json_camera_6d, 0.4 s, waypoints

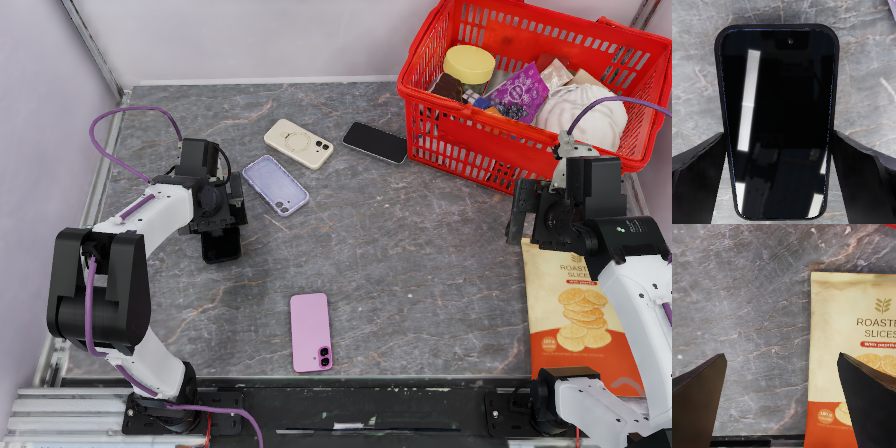R 326 10 871, 0 -18 98, 99 10 1, 83. L -231 -2 1052, -4 3 100, 99 -17 5, 75. Camera 957, -3 -49 -87
{"right": {"position": [0.326, 0.010, 0.871], "rotation": [0.100, -0.978, -0.182, 0.995, 0.099, 0.014], "gripper": 0.083}, "left": {"position": [-0.231, -0.002, 1.052], "rotation": [-0.167, -0.986, 0.026, 0.985, -0.166, 0.046], "gripper": 0.075}}

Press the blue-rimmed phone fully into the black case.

{"right": {"position": [0.326, 0.010, 0.871], "rotation": [0.100, -0.978, -0.182, 0.995, 0.099, 0.015], "gripper": 0.083}, "left": {"position": [-0.231, -0.001, 1.054], "rotation": [-0.168, -0.986, 0.020, 0.985, -0.167, 0.045], "gripper": 0.058}}
